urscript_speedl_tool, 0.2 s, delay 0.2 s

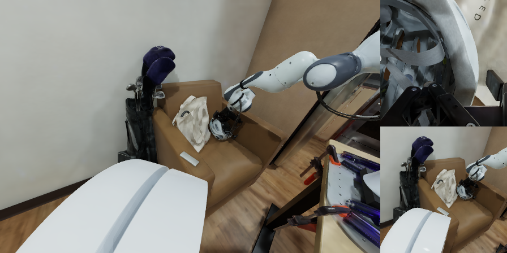R 261 547 846, -47 86 17, -88 -45 -19, 60. Camera 472, 6 59 81, 100 -10 0

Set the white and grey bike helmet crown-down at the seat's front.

speedl(in_tool([-0.002, 0.000, 0.005, 0.00, 0.00, 0.00]), a=5)
rq_move(196)
